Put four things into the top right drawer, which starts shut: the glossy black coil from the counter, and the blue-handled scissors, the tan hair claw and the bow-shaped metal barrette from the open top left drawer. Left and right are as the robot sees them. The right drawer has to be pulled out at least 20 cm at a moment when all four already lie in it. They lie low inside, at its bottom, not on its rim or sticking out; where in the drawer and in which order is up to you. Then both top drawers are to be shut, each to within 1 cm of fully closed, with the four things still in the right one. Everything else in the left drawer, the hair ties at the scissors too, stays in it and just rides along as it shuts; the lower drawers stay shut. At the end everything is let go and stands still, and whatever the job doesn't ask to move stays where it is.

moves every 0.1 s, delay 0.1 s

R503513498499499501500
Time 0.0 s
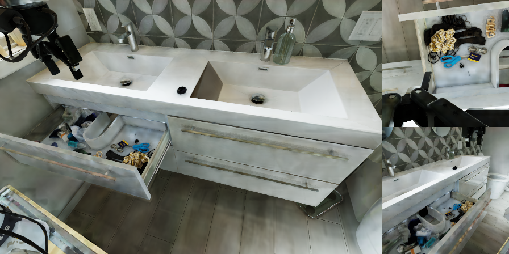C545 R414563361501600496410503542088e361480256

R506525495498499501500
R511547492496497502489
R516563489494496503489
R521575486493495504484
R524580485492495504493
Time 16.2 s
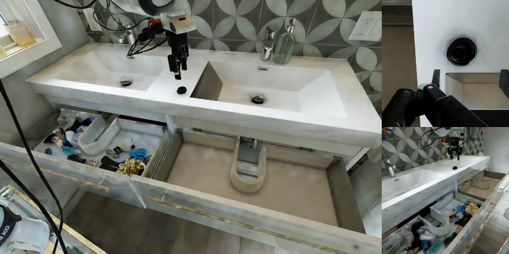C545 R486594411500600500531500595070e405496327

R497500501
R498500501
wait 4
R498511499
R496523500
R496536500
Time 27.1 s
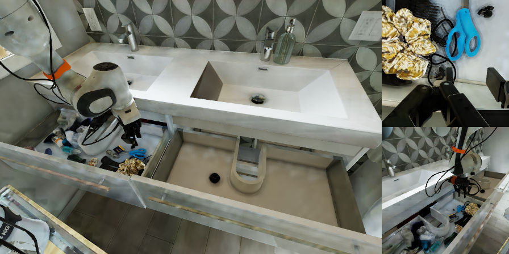C545 R430653381499600500516500599043e393494330

R482528504
R496522500
R502513502
R502507505
R502504506
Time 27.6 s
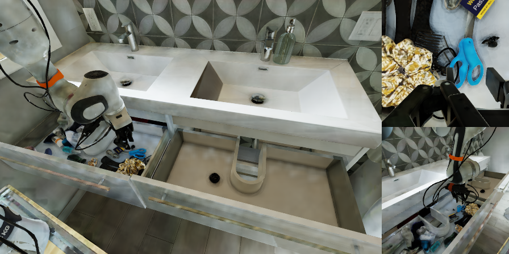C545 R422659382500600499514501599042e391497335

R502503505
R501504503
R500504502
R500503501
hold
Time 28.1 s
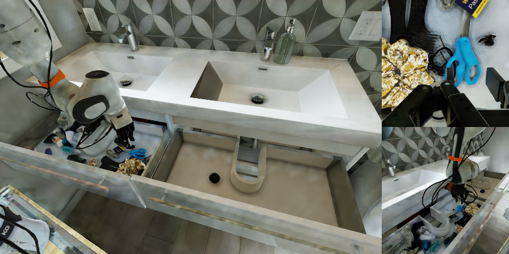C545 R422660383500600499516501599042e391498336

hold
hold
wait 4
R493508500501498500495
R486517501501495500495
R481529500500494500493
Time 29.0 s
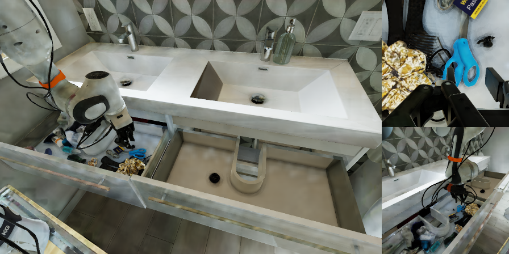C545 R421661384500600500515500599039e391499337

R481538498500493500500
R488538498500494500500
R496535499500496500500
R503528501
R506522502
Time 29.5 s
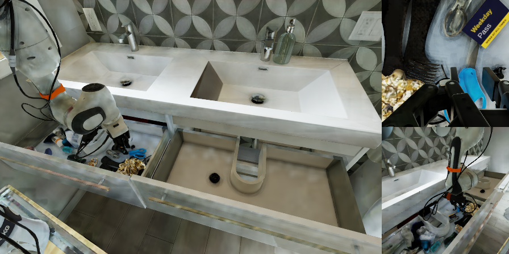C545 R414671383500600500510500599033e392506343

R506513502
R504507502
R503503501
R502501501
R502501500
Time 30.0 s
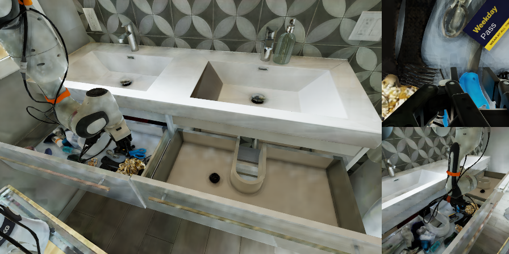C545 R415676384500600500510500599033e394510346

R503501500
R503501499500498500466
R502501499500499500466
R501501500500500500470
R500501500500500500477
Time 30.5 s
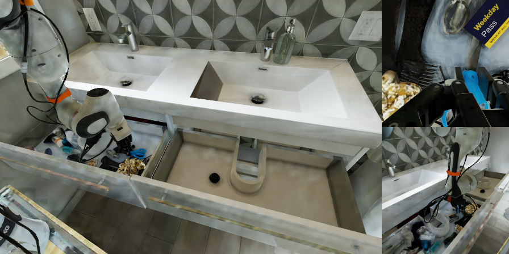C545 R416676384500600500509500600023e395511346

R506498500500500500477
R512494499500500500477
R516484498
R518475497
R513456497
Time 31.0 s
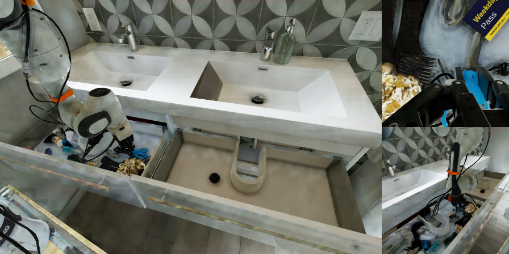C545 R419675384501600501509499600023e396509345

R507439496
R500431494
R495427491
R491445488497499501490
R489464486497499501490
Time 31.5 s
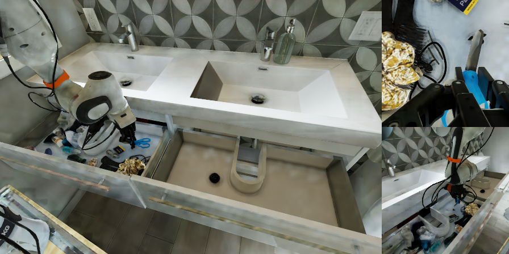C545 R424659387501600503509497600023e393499337

R490481485497500500490
R492491485497501500490
R494494487497501500490
R495493489497501500490
R496492492
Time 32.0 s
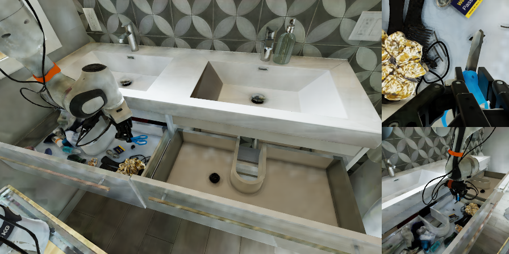C545 R423654385500600501507499600023e390494332

R496492495
R497494498
R499497499
hold
R501502500
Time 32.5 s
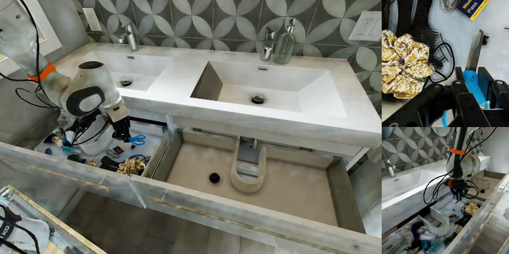C545 R421651383500600500508500600023e388492330

R501502501
R501502501
R501502501
R501502501
R501502501
R501502501
R501502501
R514500497500499500490
R526497492500498500490
R548493485500496500490
R565489479500494500490
R577486476500492501490
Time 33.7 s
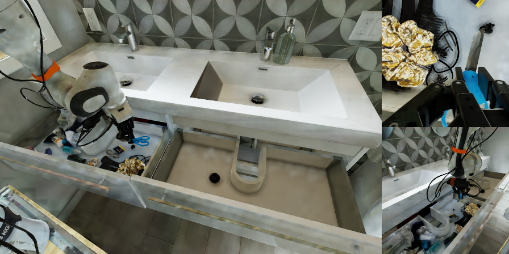C545 R429651380501600500507500600023e391492329

R581485474501491501490
R581486475501491501490
R579489476501491501490
R578494477501490501490
R579499478500490501490
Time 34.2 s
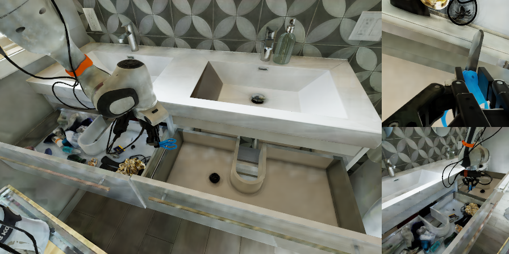C545 R459646369501600500499500600023e403493323

R576517480500490501490
R573532482500489500490
R554557490500489500490
R535577499501489501490
R519580508501492501490
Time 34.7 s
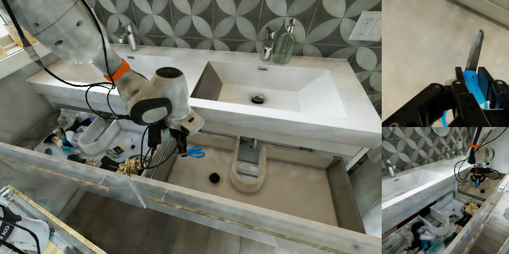C545 R484652358500600498489502599023e417500322

R511576513502494500490
R509560514503496499490
R509545514504497499490
R509529512504499499490
R509519511504499499490
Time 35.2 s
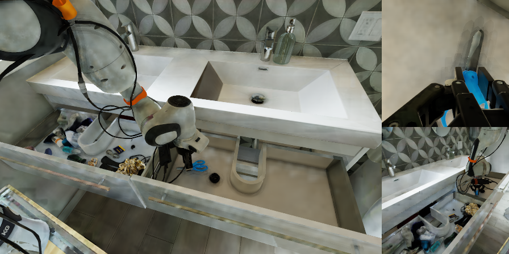C545 R486675358499600496483504598023e428517328

R508511510504499499490
R507507510504499499490
R506505509504500499490
R505504508504500499490
R504504508504500499490
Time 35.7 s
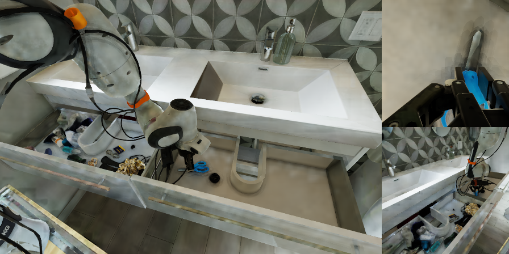C545 R487678359499600496483504598023e429520329

R504504507504500499490
R503504506503500499490
R502504504
R501502502
hold
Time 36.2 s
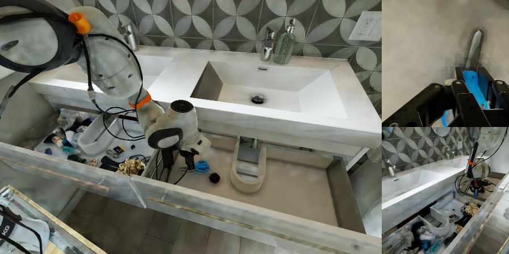C545 R488679361500600499483501599023e430521329

hold
hold
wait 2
R500499500500500500516
R500499500500500500516
R500485500500500500517
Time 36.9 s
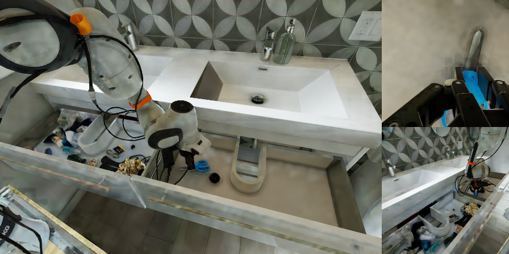C545 R488679361500600500483500598026e430521329

R500472499500501500510
R496448500499505501500
R491429498498509502500
R470421499497515503500
R449421502496519503500
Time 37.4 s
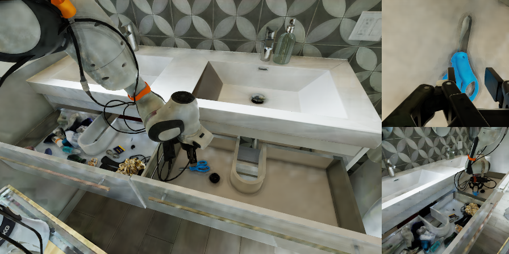C545 R491668363501600501487499599039e426514327

R424441507495520503500
R408461510495520503500
R401479509495519503500
R402489507495519503500
R407492506495519501500
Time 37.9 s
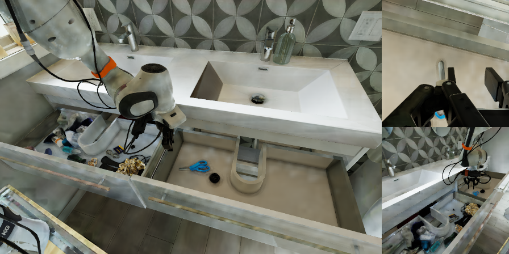C545 R466651371498600498508502600039e408498327

R412493507496519500500
R414493509497519500500
R415494510497519500500
R417495510497519499504
R418496510497519499500
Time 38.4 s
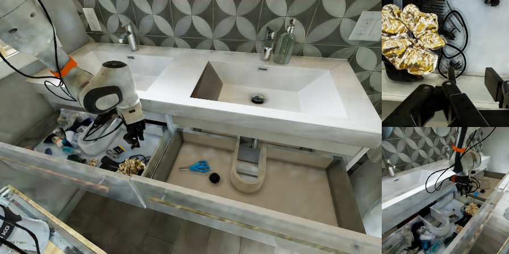C545 R432652378495600494528507596040e392494330

R420502510497519499500
R423509510496520499500
R442519506496518499500
R459529502497517499500
R482526498497512498500
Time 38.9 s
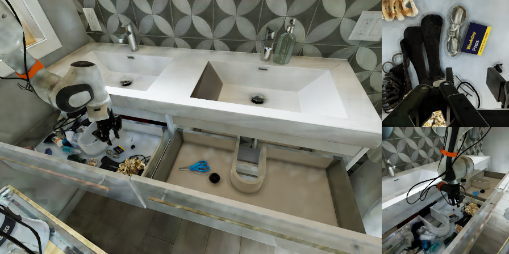C545 R403655384493599492547510588044e380494333

R496519497498508498500
R502511499498505498500
R501504501499504499500
R500501501499503499500
R500501500499503499500
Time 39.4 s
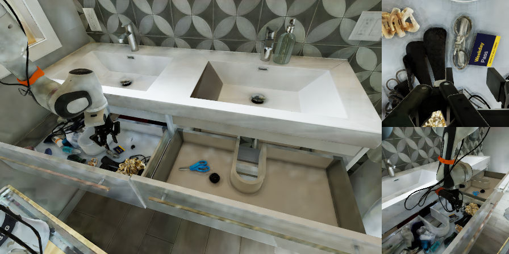C545 R400660383494599491552511585044e378497337

hold
R500501498
hold
hold
hold
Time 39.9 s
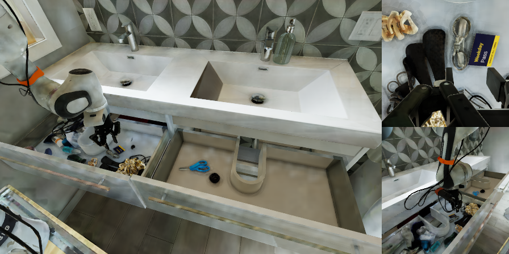C545 R400660383494599491555511583044e377497338

hold
hold
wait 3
R492507500503503498491
R485515501505507496491
R479525501507510495486
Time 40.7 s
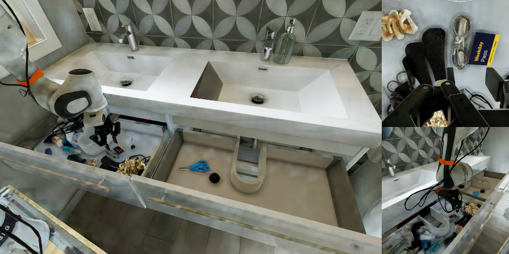C545 R400661384495599491556510582038e377498338

R476533499508511494493
R483534497507508495494
R491532497505505497500
R498521498503504498500
R503510501503503499500
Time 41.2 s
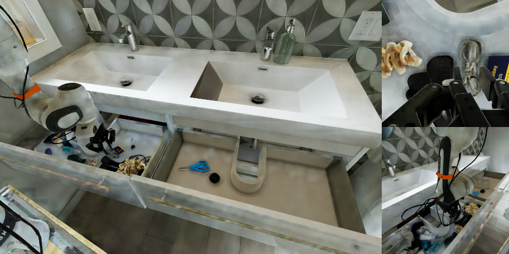C545 R393672383500600497562502578027e374505345

R504502504503503500500
R502499505503503500500
R501498504503502500500
R500498503503502500500
hold
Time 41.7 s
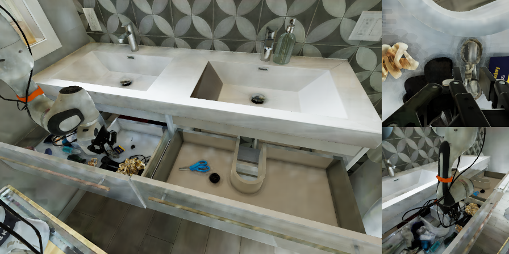C545 R393673383501600498564501577027e375507346

hold
R501500498
R501500497
R501500497
R500500497
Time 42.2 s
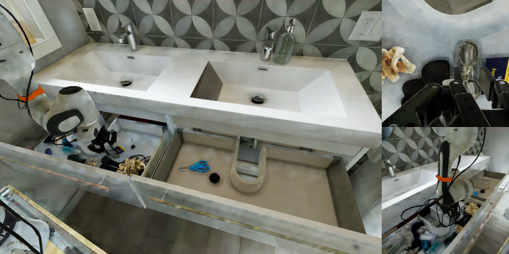C545 R393673384500600500565500576027e376507346

hold
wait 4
R500502501
R501505502
R501507502
R501509502
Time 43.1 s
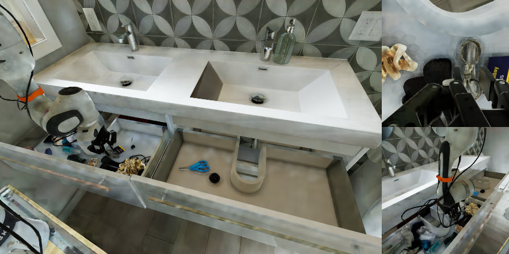C545 R393673383501600500564500576027e376507346

R501510503
R502511504
R502509505
R502507506
R501505506
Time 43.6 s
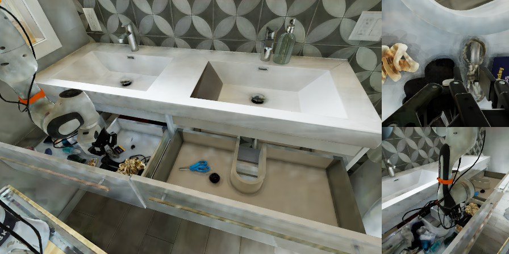C545 R394675382501600499564500577027e377509348

R501504506
R500504505500500501473
R500503503500500501473
R500502501500500501476
R499502498499500501482
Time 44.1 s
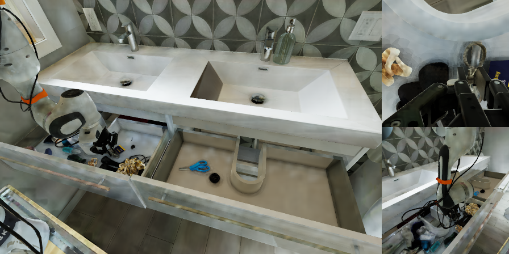C545 R394676385501600501564499576018e378510348

R499503497499500501483
R499503497499500500483
R499503497
R499503497
R499492497
R499482497
R499462496
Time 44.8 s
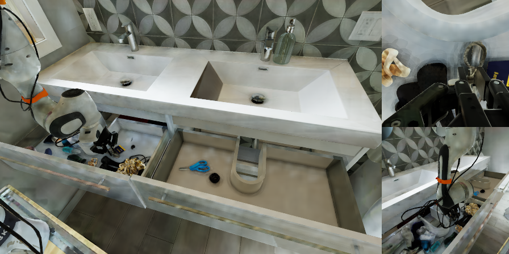C545 R394676385501600501565499576017e378509348

R498445494498500500484
R496435492498500501487
R492431490498500501488
R490446488498501501489
R490464485498501501489
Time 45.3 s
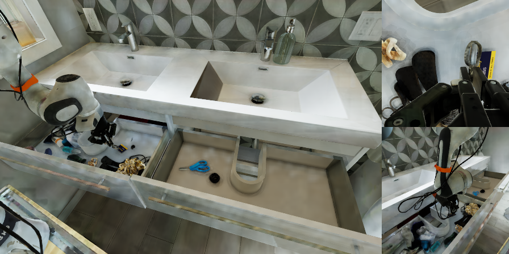C545 R396661388501600501563498577011e372500340

R491480484
R494489484498502501490
R496493486497502501490
R496492488
R496492492
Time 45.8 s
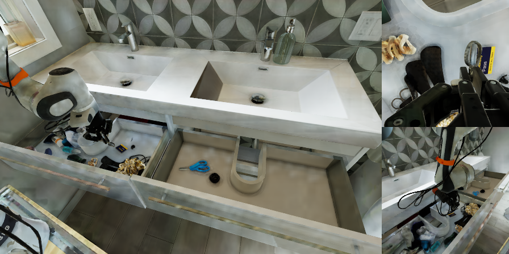C545 R395656386501600501564499577011e371495335

R496492495
R496494498
R498497499
hold
R501502500
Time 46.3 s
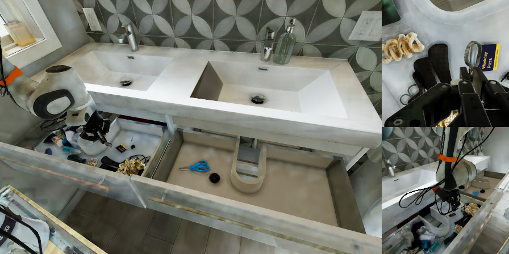C545 R393654384500600499565501576011e370492332

R502502501
R502502501
R502502501
R501502501
R501502501
R501502501
R501502501
R513501496
R525499491
R546495482
R562492474
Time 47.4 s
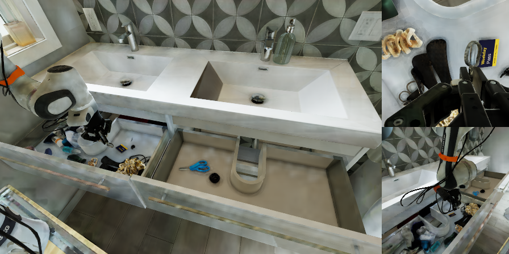C545 R397654383500600499565501576011e372492331

R573488469
R576485466
R574482466
R571481467502498501490
R570482468502498501490
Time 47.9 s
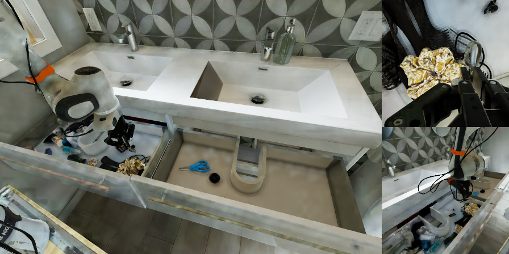C545 R426651372502600498566500575011e384491329

R570483469502498502490
R571486470502498502490
R573488472502498502490
R575492473501497501490
R576496473501497501490
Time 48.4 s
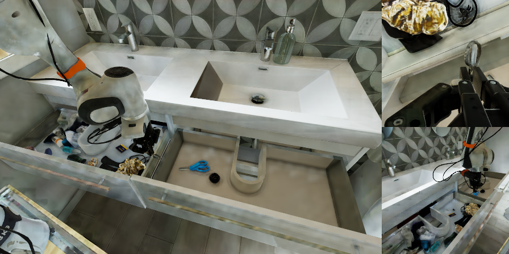C545 R454646358501600499566500575011e396490323

R578502473
R579507473
R578519474
R576530475
R558552484
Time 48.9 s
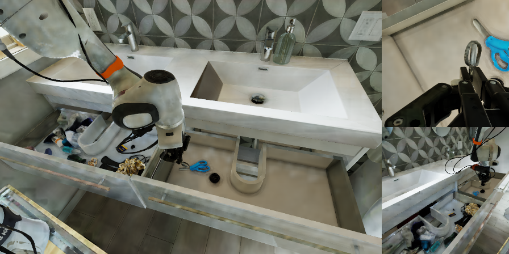C545 R482645346501600500566500575011e409495321

R541572494
R522577504
R513575510
R510561511
R509546511503499498490
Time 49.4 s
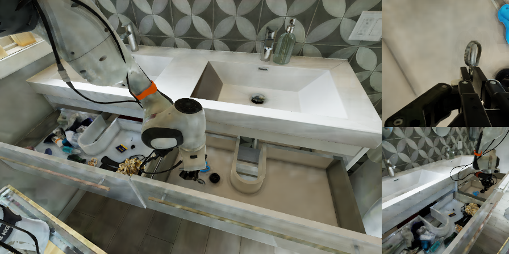C545 R493666340498600497565503576011e424510326

R510531510503500498490
R510520509503500498490
R509512508503500498490
R508508508504500498490
R506506507504500498490
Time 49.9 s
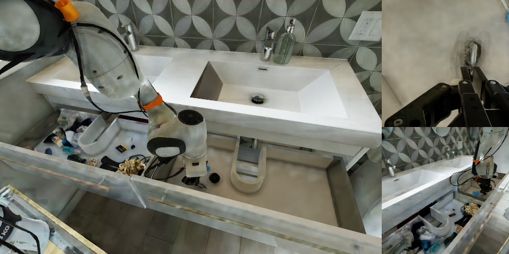C545 R494676341498600497564504576011e429518329

R505505506504500498490
R505505506503500498490
R505505506503500498490
R504504505
R503504503
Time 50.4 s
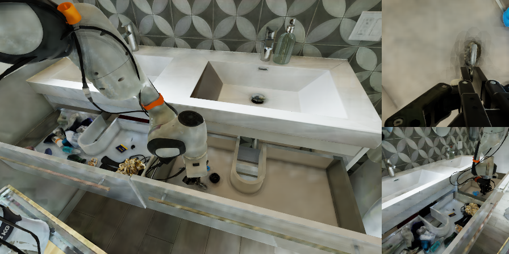C545 R495676342500600499565501576011e429519329

R502502501
R500502500
R499502500
R499502500
R499502500
R499502500
R499502500
R499502500
R499502500
R499502500
R499502500500500500516
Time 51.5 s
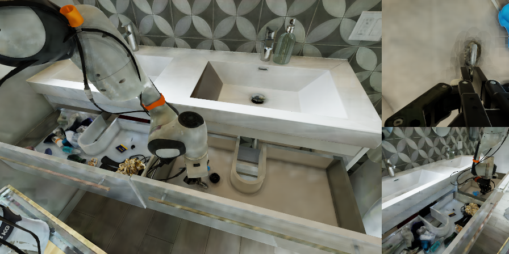C545 R496676343500600500564500576011e430520328

R499501500500500500516
R499488500499499500516
R501473500499498500508
R499447501498489501500
R495426501497480502500
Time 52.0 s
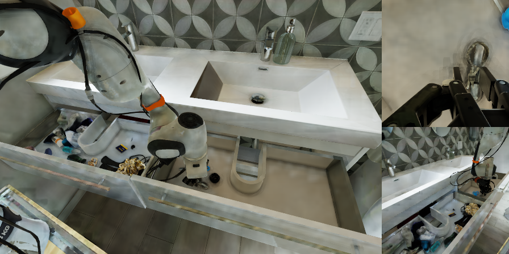C545 R496677343501600500563500577027e429519329

R475420503495471504505
R455421504495467505505
R431437506494465507507
R415452507494464508500
R405466507493464508505
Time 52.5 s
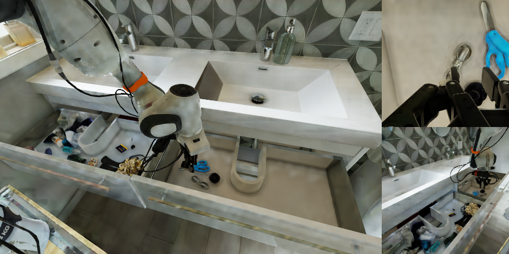C545 R489657349500600494530505595034e418505327

R403474506494465508500
R403479506494465508505
R406482506495465508500
R408484507496466508505
R409486507496466509500
